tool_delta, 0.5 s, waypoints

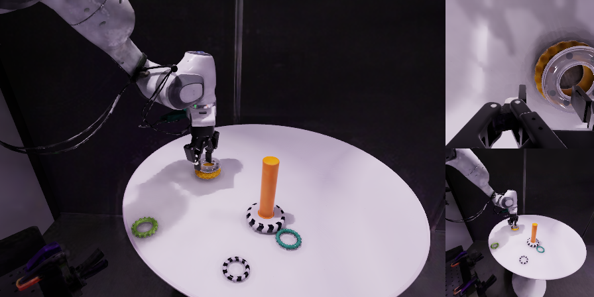R -66 465 740, -2 100 2, 60 -1 80, 49. Camera 525, 0 48 87, 100 0 0

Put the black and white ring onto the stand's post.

R421407469500529505499
